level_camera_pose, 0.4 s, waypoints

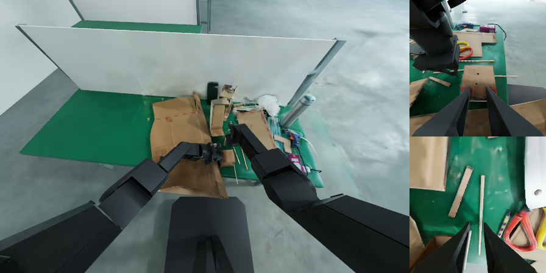R 169 679 333, -1 100 0, 98 1 21, 26. L 89 618 242, 86 51 9, 10 1 -100, 30. Base. Camera 701, 0 86 50, 100 0 0
R542670333499600500598501521026 L522654310586551509510501400030 B500500500

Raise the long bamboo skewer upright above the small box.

R542670333499600500598501521027 L522654310586551509510501400029
